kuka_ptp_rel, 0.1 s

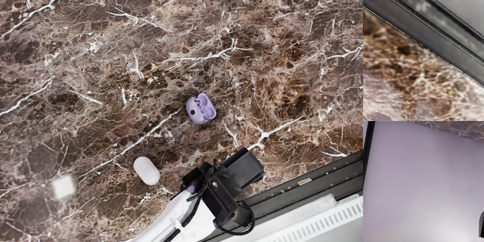R joints 4 112 92 -59 -76 85, 393 -235 231, 5 97 -24, -96 -2 -27, 22. L joints -75 114 73 -47 -2 70, 98 53 15, 4 -3 -100, -58 81 -4, 27. Camera 124 88 753, 17 -7 -98, -38 -93 0

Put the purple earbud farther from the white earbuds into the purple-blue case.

R: PTP_REL {A1 0.66, A2 0.58, A3 0.47, A4 0.46, A5 0.55, A6 0.83}
R: GRIP(23.0)
L: PTP_REL {A1 0.30, A2 -0.85, A3 0.00, A4 1.82, A5 -1.83, A6 -0.10}
L: GRIP(22.9)
